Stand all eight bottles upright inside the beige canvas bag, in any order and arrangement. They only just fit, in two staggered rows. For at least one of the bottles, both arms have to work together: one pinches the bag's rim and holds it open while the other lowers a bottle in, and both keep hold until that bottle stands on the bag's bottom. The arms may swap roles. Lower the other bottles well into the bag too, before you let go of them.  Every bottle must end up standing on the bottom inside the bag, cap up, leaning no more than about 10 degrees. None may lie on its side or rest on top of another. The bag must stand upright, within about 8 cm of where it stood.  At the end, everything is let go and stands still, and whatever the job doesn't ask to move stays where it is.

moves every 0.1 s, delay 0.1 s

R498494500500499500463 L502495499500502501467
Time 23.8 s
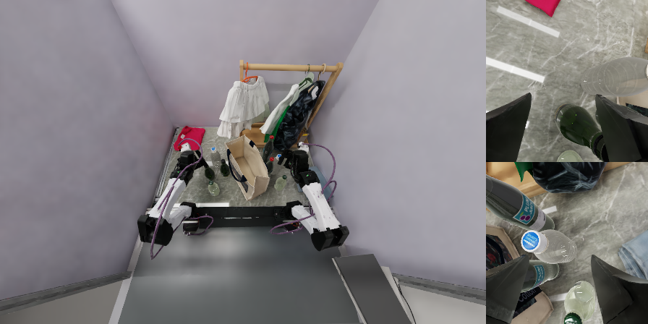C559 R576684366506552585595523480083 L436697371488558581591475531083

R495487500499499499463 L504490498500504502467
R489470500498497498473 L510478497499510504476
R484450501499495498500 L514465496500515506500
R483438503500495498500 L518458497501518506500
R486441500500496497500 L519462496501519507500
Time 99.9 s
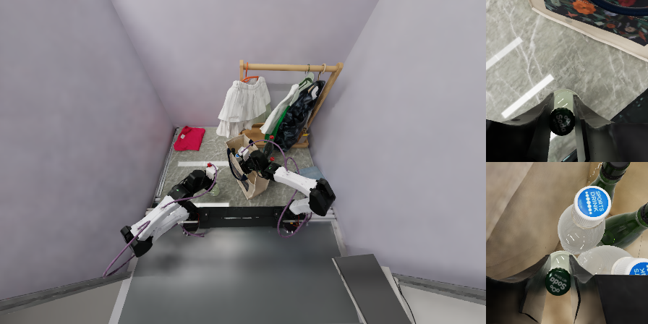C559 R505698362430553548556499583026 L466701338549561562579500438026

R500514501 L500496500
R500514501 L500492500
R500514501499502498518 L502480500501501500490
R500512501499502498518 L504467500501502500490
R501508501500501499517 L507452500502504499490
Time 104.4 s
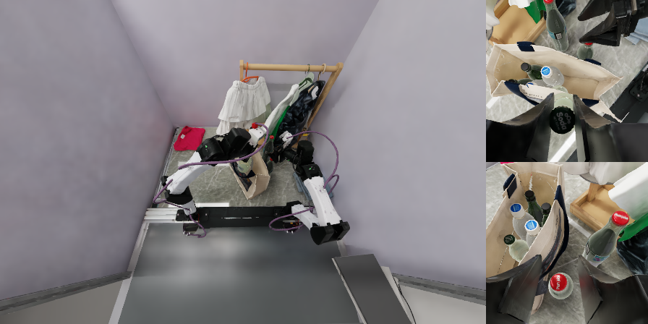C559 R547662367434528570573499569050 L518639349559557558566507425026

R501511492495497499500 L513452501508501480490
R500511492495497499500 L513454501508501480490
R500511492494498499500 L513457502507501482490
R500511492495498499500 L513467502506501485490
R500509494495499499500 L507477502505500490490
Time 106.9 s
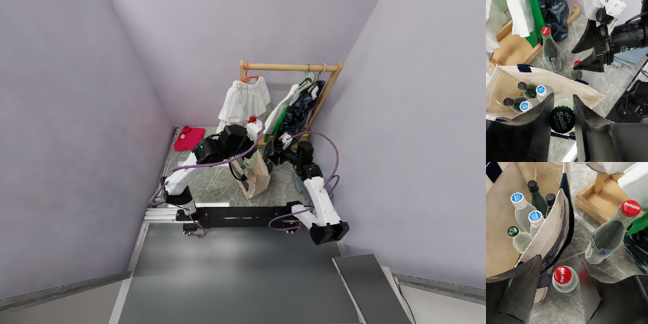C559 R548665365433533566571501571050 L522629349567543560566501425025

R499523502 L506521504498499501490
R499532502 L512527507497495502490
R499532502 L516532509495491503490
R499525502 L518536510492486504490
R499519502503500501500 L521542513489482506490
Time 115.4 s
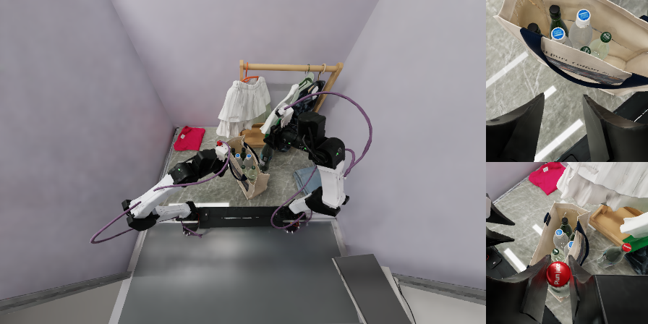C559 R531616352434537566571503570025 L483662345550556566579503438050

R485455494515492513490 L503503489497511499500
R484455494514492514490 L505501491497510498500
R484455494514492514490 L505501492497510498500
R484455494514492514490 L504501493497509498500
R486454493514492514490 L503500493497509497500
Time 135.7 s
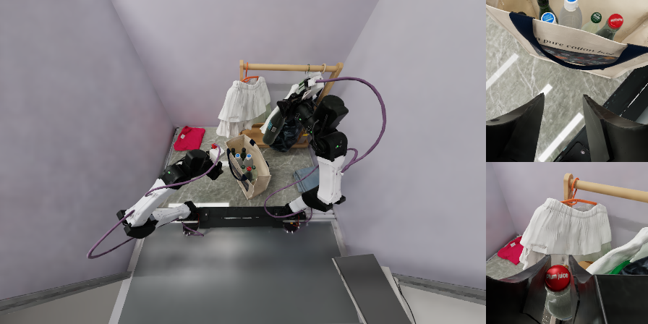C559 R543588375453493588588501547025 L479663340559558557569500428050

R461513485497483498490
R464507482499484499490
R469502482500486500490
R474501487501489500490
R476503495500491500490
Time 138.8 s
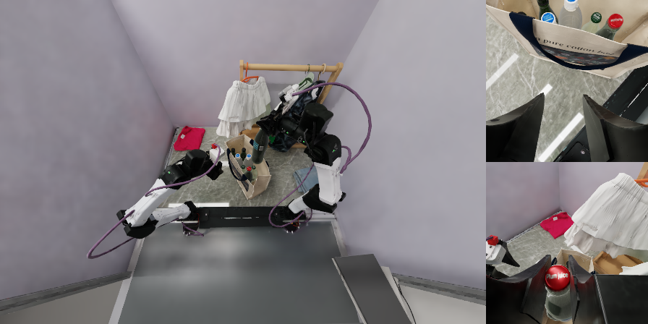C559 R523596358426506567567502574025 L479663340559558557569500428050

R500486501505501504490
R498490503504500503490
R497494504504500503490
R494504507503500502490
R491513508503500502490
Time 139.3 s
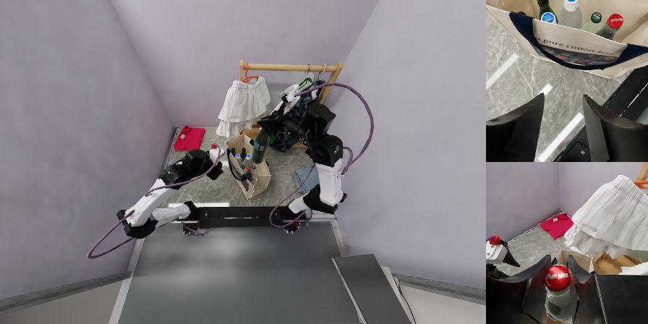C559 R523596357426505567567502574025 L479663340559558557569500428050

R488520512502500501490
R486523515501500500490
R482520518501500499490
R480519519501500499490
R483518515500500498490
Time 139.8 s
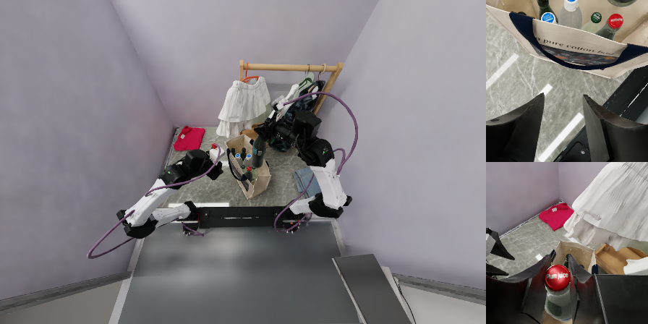C559 R521608360427512567567502574025 L479663340559558557569500428050

R485520511499500498490
R495521500498501497490
R503522491498501497490
R511522483
R516519477500501499490
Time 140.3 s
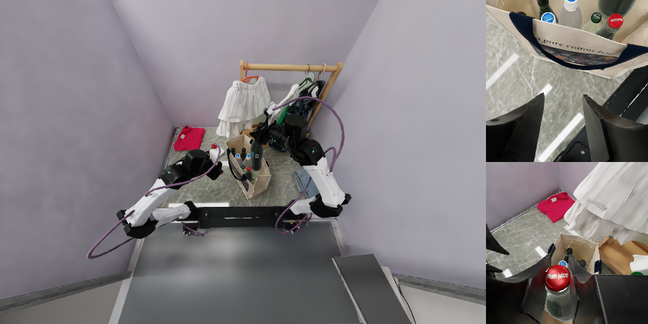C559 R518618361427519566567502574025 L479663340559558557569500428050

R513520481
R507524488
R499532498
R494538505
R493537507
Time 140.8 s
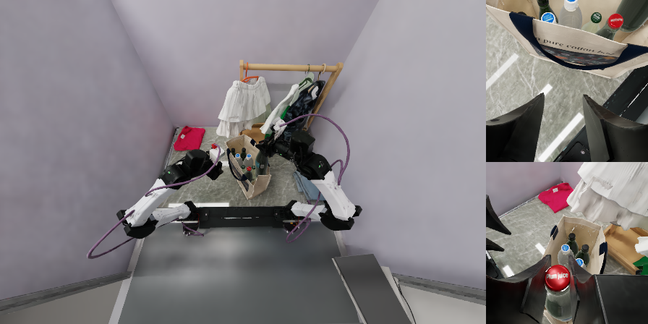C559 R524628352427519565567501574025 L479663340559558557569500428050

R495532506
R499525503
R503521500502501502490
R504520498502501502490
R505521498
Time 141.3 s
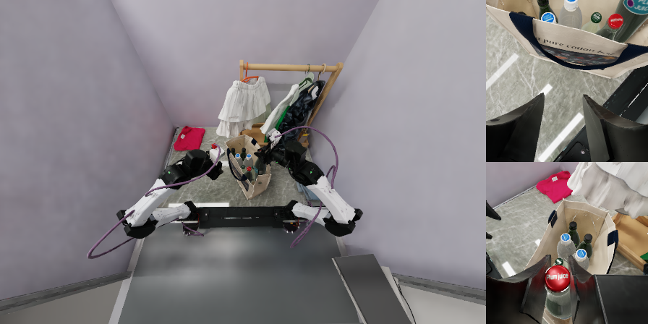C559 R524641352427521565567501574025 L479663340559558557569500428050

R504525498
R504528498
R503531499499501499490
R502535500497501497490
R500541502495501495490
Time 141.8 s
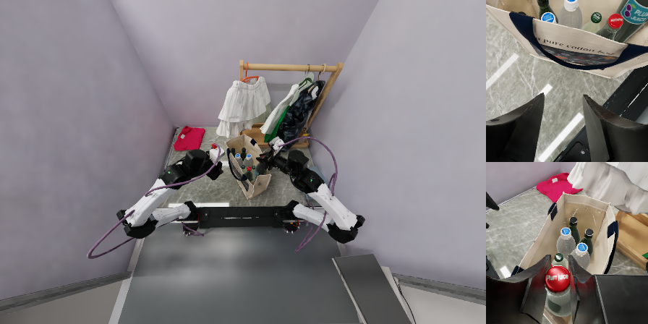C559 R527648349426516566567500575025 L479663340559558557569500428050

R499546504493501493490
R498546504492501492490
R499540504493501493490
R499531503495501495490
R499526503496501496490
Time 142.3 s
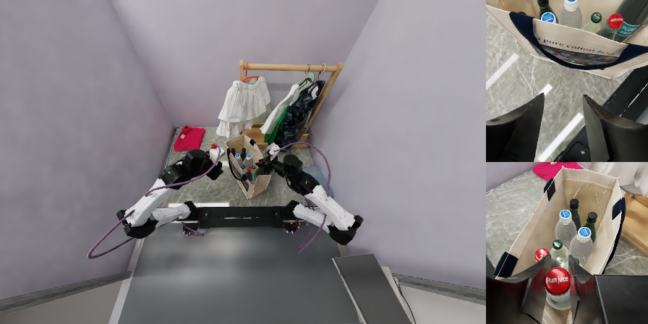C559 R527661348428524565567501574025 L479663340559558557569500428050

R499523503497501496490
R499520503497501497490
R500517503497501497490
R500517503498501498490
R500517503498501498490
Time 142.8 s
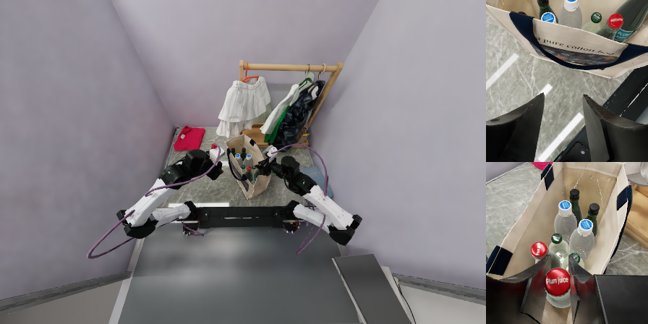C559 R527666349428527564567501574025 L479663340559558557569500428050

R499517502
R499516503498501498490
R499515503
R499512503
R499510503
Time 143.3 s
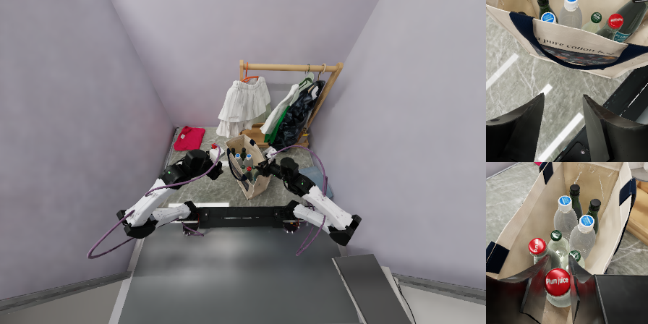C559 R527669349428528564567501574025 L479663340559558557569500428050

R499508503
R500508503
R500508503
R500508503
R500507503
R500506503
R500506503
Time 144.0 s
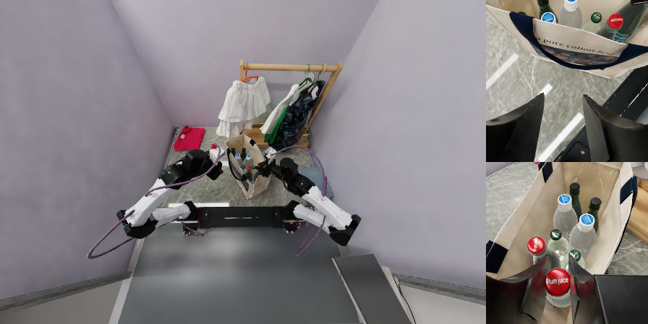C559 R527670349428528564567501574025 L479663340559558557569500428050

R500506502
R499506502
R499506501
R500505501
R501505501
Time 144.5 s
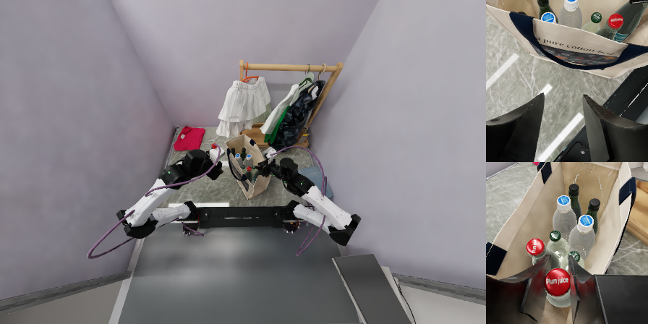C559 R527670349429527565567501574025 L479663340559558557569500428050

R501506500
R501505500
R501505499498500498519
R501505500498500498519
R501505499498500498518
R503514496495499495500
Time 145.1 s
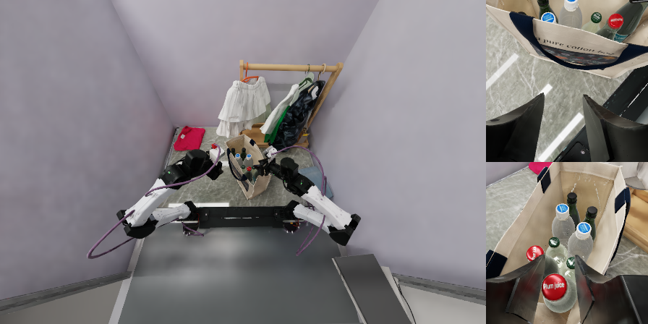C559 R526666351428522566568500573042 L479663340559558557569500428050

R504521493493499493500
R504522493492499493500
R504521493493498493500
R504520494493499494500
R503516494494499495500
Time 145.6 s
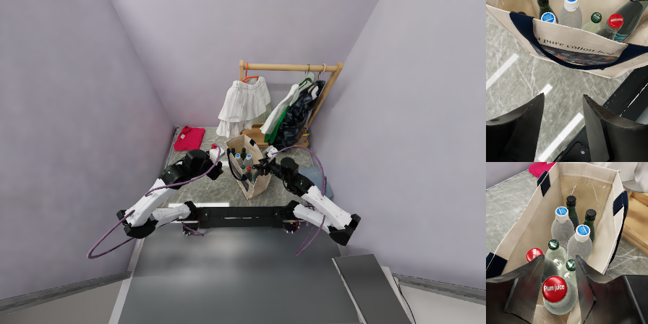C559 R526667351429522567568500573043 L479663340559558557569500428050

R503507494495499496500
R502497495496499497500
R507481495498502498507
R512469495499503499507
R523472499496509497505
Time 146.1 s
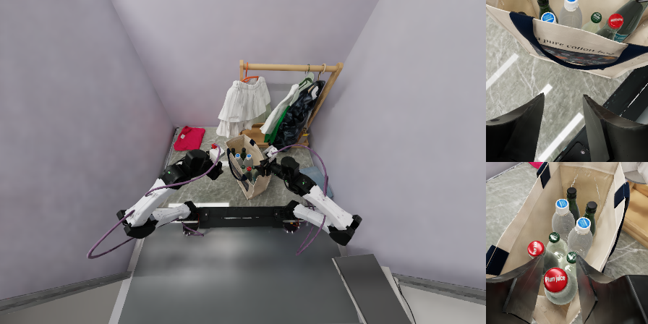C559 R528665349430527566568500573047 L479663340559558557569500428050

R533480505493514494500
R541493514489519491500
R544502522486521489500
R533510518487516491500
R532512517486516491500
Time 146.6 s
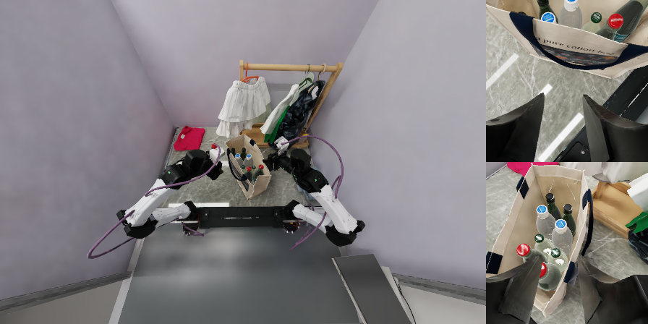C559 R540653352442533575579500561049 L479663340559558557569500428050

R530510514487514493500
R529503513489514494500
R528501514491514495500
R522503509491511496500
R520504508492510497500
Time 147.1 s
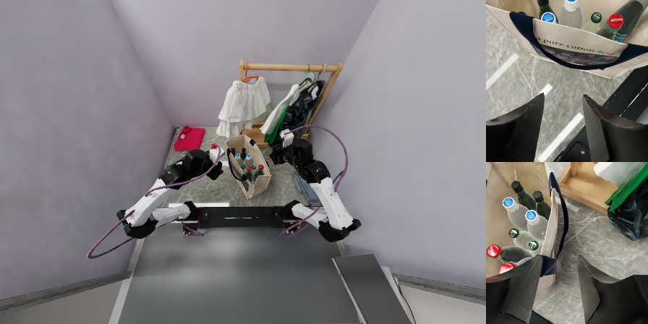C559 R549654359458546578588500548049 L479663340559558557569500428050

R519503507493509498500
R515503506494508498500
R511502503496506499500
R509500503497506499500
R510500503497506499500
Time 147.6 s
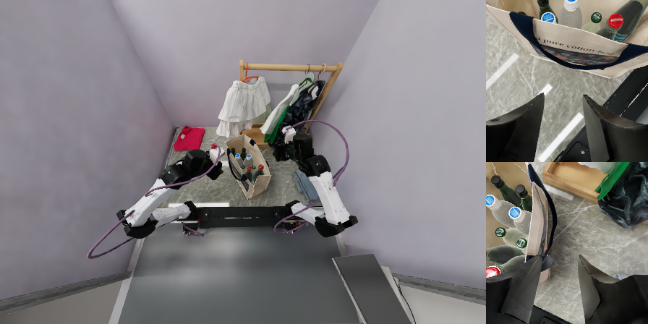C559 R554655361466554577591500540049 L479663340559558557569500428050

R512500505497507499500
R512500506497507499500
R509501504497506500500
R506501502498504500500
R504501501498503500500
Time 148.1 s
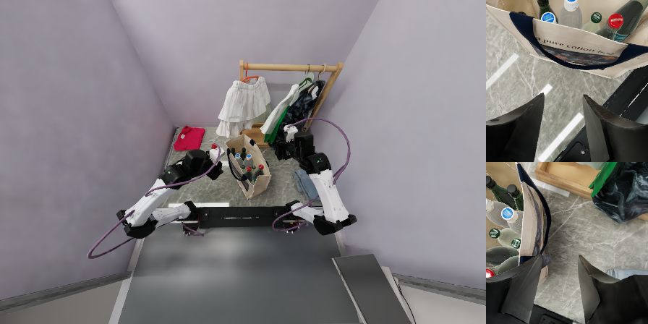C559 R557655363470556577593500537049 L479663340559558557569500428050

R504501501499503500500
R503500501
R503500502
R503500501
R502500501
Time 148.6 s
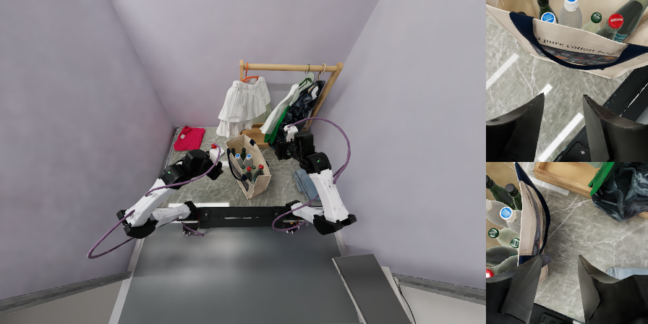C559 R557655363471557577594500535049 L479663340559558557569500428050

hold
hold
hold
hold
hold
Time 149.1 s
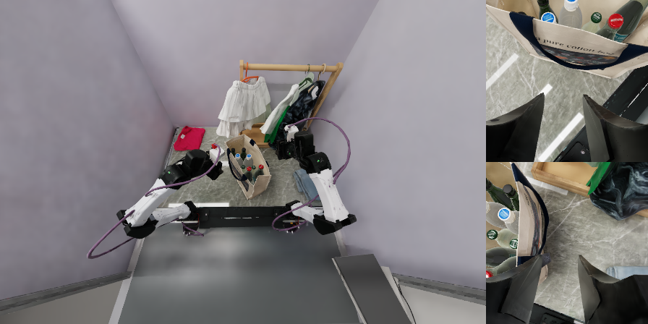C559 R558655363472557577594500534049 L479663340559558557569500428050

hold
hold
hold
hold
hold
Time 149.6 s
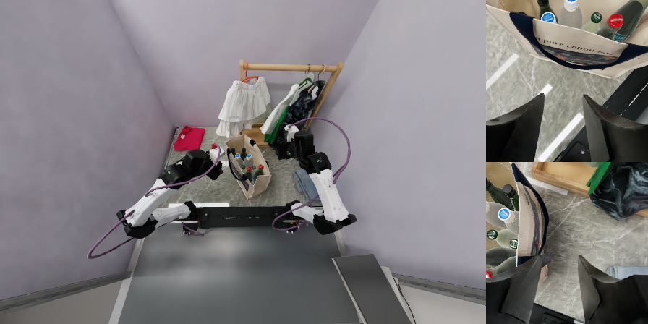C559 R558655363472557577594500534049 L479663340559558557569500428050

hold
hold
hold
hold
hold
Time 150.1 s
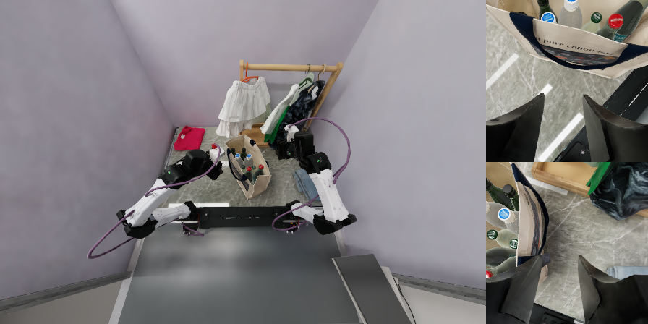C559 R558655363472557577594500534049 L479663340559558557569500428050

done
